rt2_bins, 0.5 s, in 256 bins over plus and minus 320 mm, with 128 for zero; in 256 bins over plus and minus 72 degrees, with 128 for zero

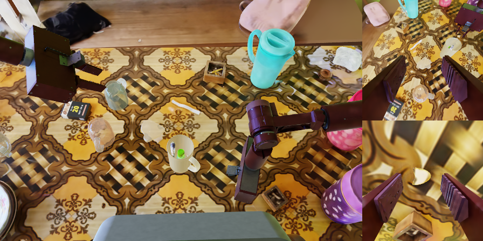R 288 -186 28, 0 0 -100, 96 -29 0, 46. L 467 200 323, 18 -68 -71, -97 -26 0, 44. Camera 23 8 898, 49 -2 -87, -3 -100 0

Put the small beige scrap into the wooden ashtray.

0 128 128 126 128 128 128 133 128 128 128 128 128 128 130
